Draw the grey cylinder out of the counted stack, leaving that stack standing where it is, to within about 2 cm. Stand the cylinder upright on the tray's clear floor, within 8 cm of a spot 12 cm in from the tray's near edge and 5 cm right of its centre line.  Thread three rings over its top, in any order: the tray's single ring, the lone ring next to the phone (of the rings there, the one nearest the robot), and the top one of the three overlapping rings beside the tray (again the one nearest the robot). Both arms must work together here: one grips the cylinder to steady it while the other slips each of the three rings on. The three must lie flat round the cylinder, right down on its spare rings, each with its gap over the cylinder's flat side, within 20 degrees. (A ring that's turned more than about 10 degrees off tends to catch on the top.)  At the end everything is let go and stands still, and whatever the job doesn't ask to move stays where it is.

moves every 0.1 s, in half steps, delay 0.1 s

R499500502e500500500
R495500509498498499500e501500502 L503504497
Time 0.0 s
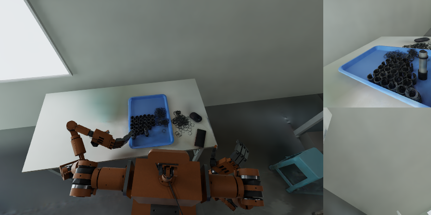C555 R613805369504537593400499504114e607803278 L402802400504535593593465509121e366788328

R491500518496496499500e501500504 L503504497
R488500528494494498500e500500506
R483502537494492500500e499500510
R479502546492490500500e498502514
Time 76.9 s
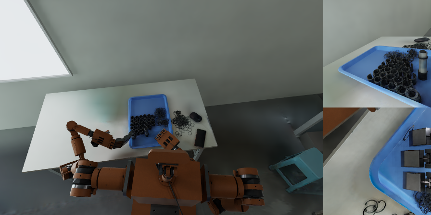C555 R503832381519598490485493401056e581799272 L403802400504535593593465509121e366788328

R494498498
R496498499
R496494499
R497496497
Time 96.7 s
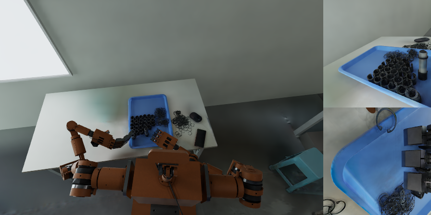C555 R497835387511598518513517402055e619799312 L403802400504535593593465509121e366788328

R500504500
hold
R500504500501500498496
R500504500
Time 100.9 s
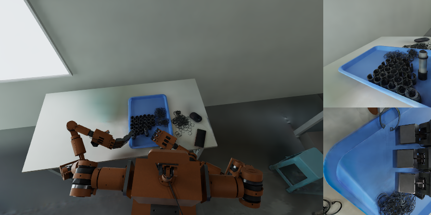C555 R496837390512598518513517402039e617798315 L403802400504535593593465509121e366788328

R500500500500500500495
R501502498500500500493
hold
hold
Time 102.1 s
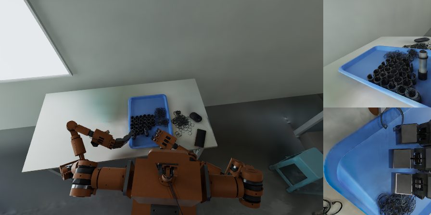C555 R496837390512598518513517402034e617798315 L403802400504535593593465509121e366788328

R500500500500500500514
R500500500500500500514
hold
hold
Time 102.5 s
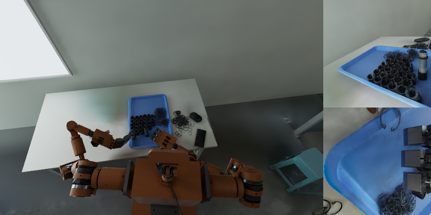C555 R496837390512598518513517402052e617798315 L403802400504535593593465509121e366788328

hold
hold
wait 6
R500500500506500502500
R498498499514498502500
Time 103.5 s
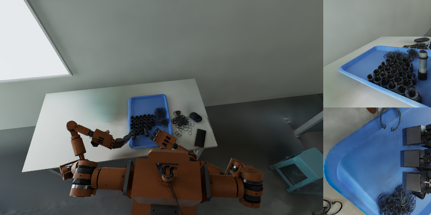C555 R496837390511598519513517402052e617798315 L403802400504535593593465509121e366788328

R499498498516498501494
R500498500519500499494
R500498500511500499500
hold
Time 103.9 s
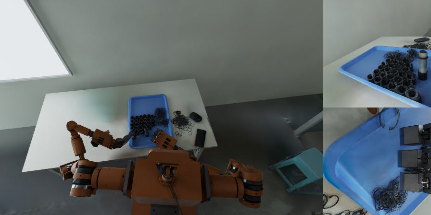C555 R496836390511595530513528405046e617799313 L403802400504535593593465509121e366788328

hold
hold
hold
R498500499500500500496
hold
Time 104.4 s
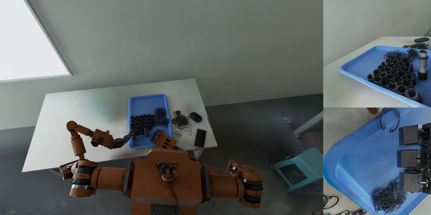C555 R496836389511595530514528405043e617799313 L403802400504535593593465509121e366788328

hold
R499500502500500500495
R499500502500500500493
Re495504490
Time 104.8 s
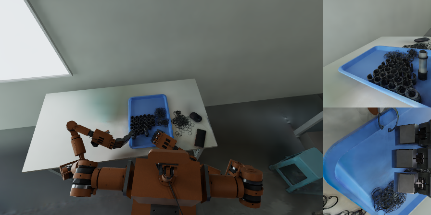C555 R496836389511595530514528405035e617799313 L403802400504535593593465509121e366788328

Re495504490
hold
hold
hold
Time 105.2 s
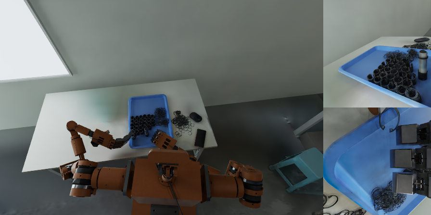C555 R496836390511595530513529405034e616799312 L403802400504535593593465509121e366788328

hold
hold
hold
hold
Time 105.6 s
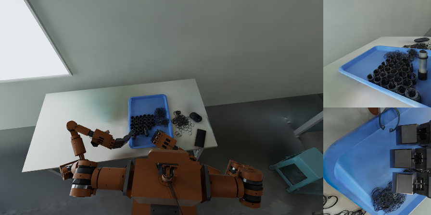C555 R496836390511595530514528405034e616800312 L403802400504535593593465509121e366788328

R500498500
R500496500
R500494500
R500494500
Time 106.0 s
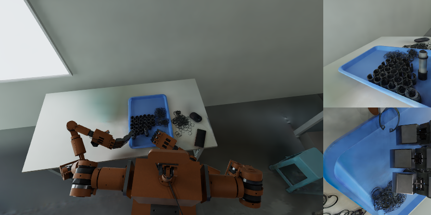C555 R496836390511595530513528405034e616800312 L403802400504535593593465509121e366788328

R500490500
R500488500
R502494501
hold
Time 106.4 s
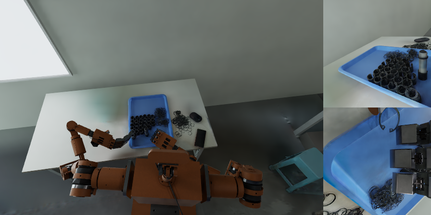C555 R495834390511595530513528405034e616800312 L403802400504535593593465509121e366788328

hold
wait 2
R502492501 L511502499500504500483
R502484499 L523502498501510502483
R504482499 L528504498501512502506e476486497
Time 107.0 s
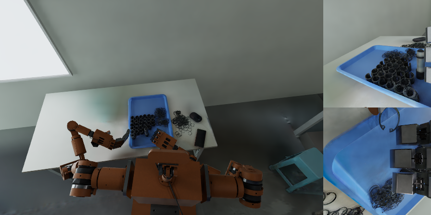C555 R495833389511595530514528405034e617800312 L404802400506536593594466507103e365788328

R504482499 L527502499503512503500e466480495
R504482501 L525502499503510503500
R502484501 L526504497501510502500
R506482500 L525504499501510502490e480482505
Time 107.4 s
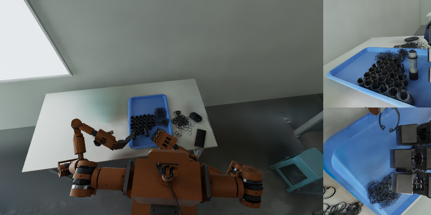C555 R496829389511595530514528405034e617800311 L410803399513534593595467499105e362785329

R509480498 L527502499501512502490e474478505
R508482500 L527502499501512502500
R508482500 L530502498502510501500
R508480500 L529502500504510501500
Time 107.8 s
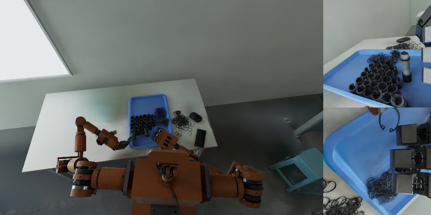C555 R497825389511595530514528405034e619800310 L416804399520533592594469490094e360782331

R508482500 L525502499503510503500e488482511
R513482499 L525502499501510502490e484478514
R517480499 L525502499501510502490
R519478499 L527502499501512502500
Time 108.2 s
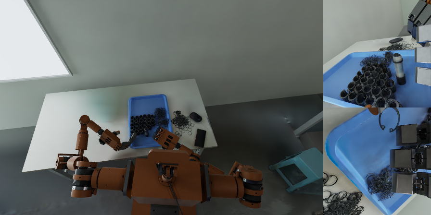C555 R500821389511595530514528405033e621799310 L421804399527532591594470483084e359780333

R519478499 L527502499501512502500
R518478501 L527502499503510503500e499486516
R518480501 L528502498503510503500e496484515
R513488499 L515500500502506501500
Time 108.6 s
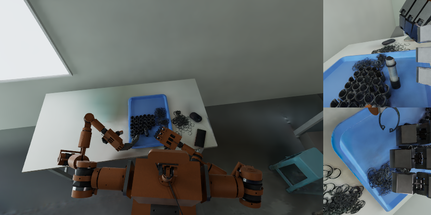C555 R503816389511595530514528405033e624799309 L427805398534532589593473475084e361779337

R513488504 L516500501500508500491
R517484507 L523504498501510502491
R521482508498498499500 L527502499503510503500
R520480510 L527502499501510502500e503486520
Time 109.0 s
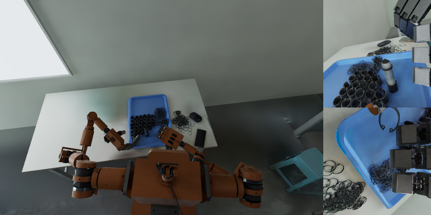C555 R507814390511595529514528405033e627798310 L431805398538531587591474469075e363777341

R522482510 L527502499502512501500e502482521
R523482509498500499500 L527502499501512502500
R513488506 L516500501501506502500
R512490510 L517500499502506501490
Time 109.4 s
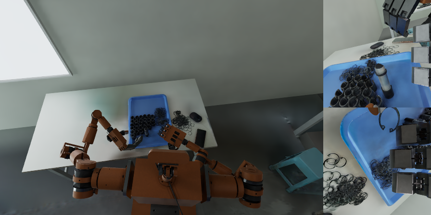C555 R511810391511595529514527405033e631795313 L437806398545530584589475462075e364775345

R516488515498498499500 L521502498502508501490
R520486518496498499500 L527504499501510502500e509486521
R520486518 L527504499501512502500e508482523
R520486518496498499500 L527502501503512503500
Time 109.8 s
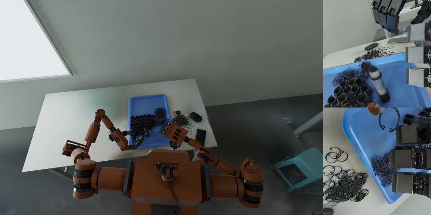C555 R514807394511596527515525404033e634793317 L441807397550531581587477456064e367774348

R522486519 L527502499503510503500
R513490512e510490509 L517502499502506501500
R511492512498498499500 L516506502500506500494
R512490510493498502500 L522512504499506502494e510488517
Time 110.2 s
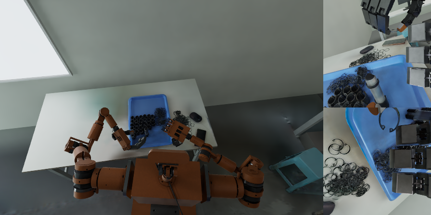C555 R517805397511596526517524404033e638789321 L446807397554530578584478450060e370773351

R518488518e518482518 L526512505501506502500e510486517
R518488518498498499500 L523512507502506501500
R518486518 L525512507502506501500
R520486518498498499500e518478518 L526516505501506502500
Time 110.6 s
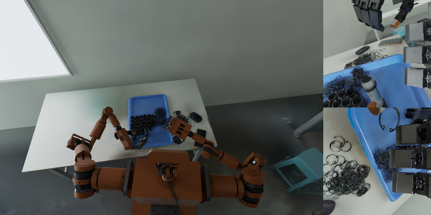C555 R520803400511597523518521404034e642785325 L451810398558530576582479446058e373771354

R517490513 L522512504
R512490508493498502500 L517516507
R516488515496498499500 L516520511
R518486518 L516522511e513490514
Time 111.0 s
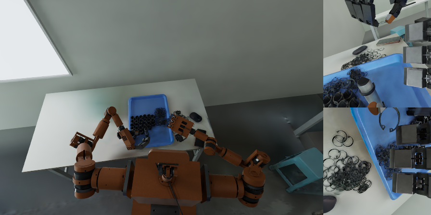C555 R524801403511597521519519404034e646780329 L455813400559530575581480444058e377770357

R518486518498498499500 L516522511e511490513
R516488515496498501500 L513522512500502500500
R518486518e519466520 L515520513
R516486517498500499500e519462520 L513520512
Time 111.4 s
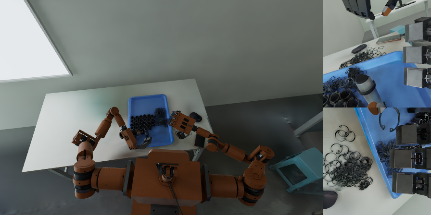C555 R527798406511598519521517404034e651772335 L458818402560530574580480444058e380769359

R518486518496498499500 L509512507
R521486521e516468515 L502504501
R519488514495496503500e504502495
R521488521e496516486
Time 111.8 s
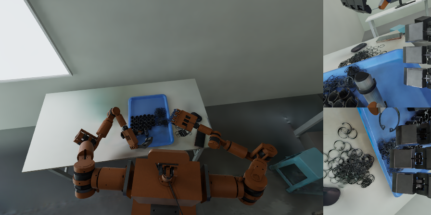C555 R531795410512598518520515403034e653767337 L459820403560530574580480444058e382769360

R512482503490492505500
R506476500490492507500
R509484507495496505500e484524489
R512492510e481528486
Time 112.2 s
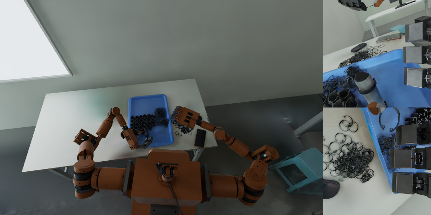C555 R534792413510598516523513403034e653769336 L459820403560530574580480444058e382769360

R510494507498498499500
R510494509
R508494509e483518495
R509494507498500499500e481522493
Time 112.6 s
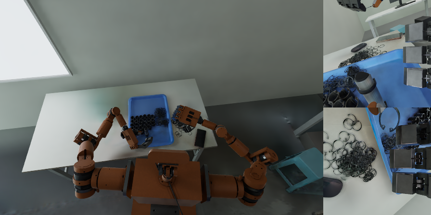C555 R537791415511598515524512404034e651772334 L459820403560530574580480444058e382769360

R507498506
R507498506
R507496506498498499500
R505496504
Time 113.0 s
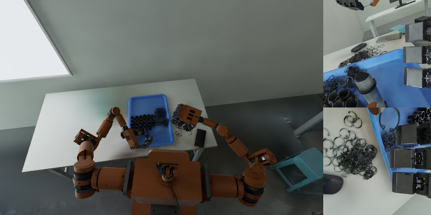C555 R538791416511598513524510403034e648774334 L459820403560530574580480444058e382769360

R505496504e487514496
R503496505e483518493
R503498503
R504498501
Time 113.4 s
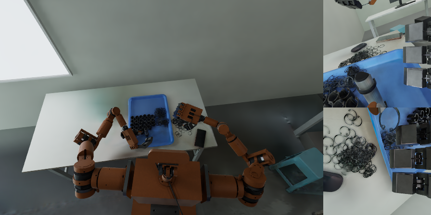C555 R539789417511598514525511404034e647776334 L459820403560530574580480444058e382769360

R503498503
R503498503
R503498503498500501500e488510499
R503498503e486512498
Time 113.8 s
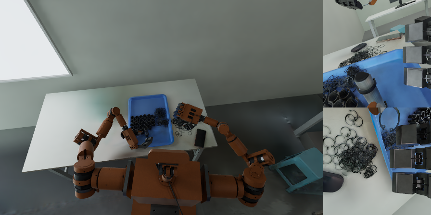C555 R540789417511599513525510404034e646776333 L459820403560530574580480444058e382769360

R503498503
R501498502
R503498503
R503498503
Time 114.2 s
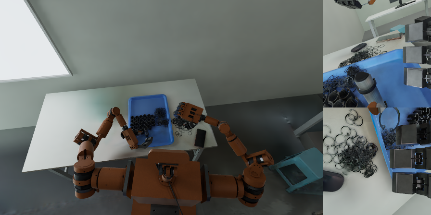C555 R541788418510599512525509404034e645777333 L459820403560530574580480444058e382769360

R503498503
Re487508501
Re488508499
hold
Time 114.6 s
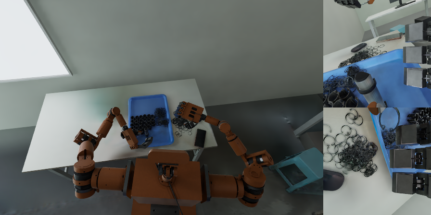C555 R541787419510599512524510404034e644777333 L459820403560530574580480444058e382769360

hold
hold
hold
hold
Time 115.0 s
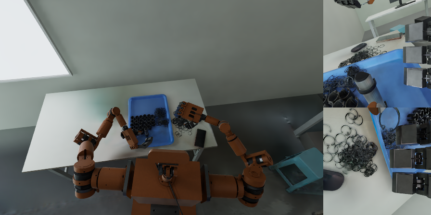C555 R541788419510599512525509404034e644778333 L459820403560530574580480444058e383769360

L505504510
L511508520
L512510522
L512510518
L509506513
